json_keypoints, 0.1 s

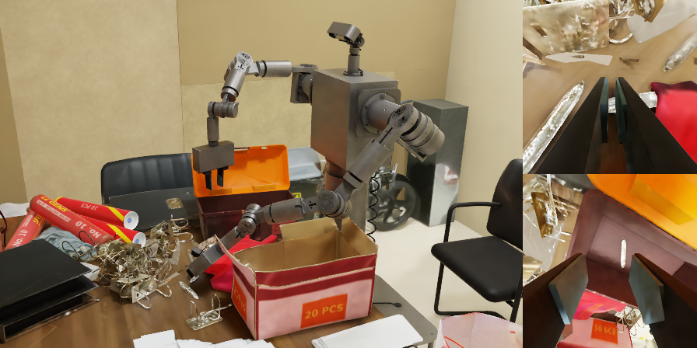R 458 -161 203, 0 0 -100, -94 -33 0, 41. L 614 128 28, 49 -51 -71, -72 -69 0, 6. Camera 942 1680 934, -32 -88 -34, -94 34 0
{"right": {"points": [457.4, -160.4, 323.1, 486.1, -150.5, 203.1, 429.0, -170.6, 203.1]}, "left": {"points": [555.7, 188.5, 113.5, 604.8, 118.9, 28.0, 623.7, 137.0, 28.1]}}

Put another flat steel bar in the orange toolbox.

{"right": {"points": [457.4, -160.4, 323.2, 485.5, -150.7, 203.2, 429.6, -170.4, 203.2]}, "left": {"points": [555.4, 188.3, 107.1, 605.1, 119.3, 21.5, 622.6, 136.1, 21.6]}}
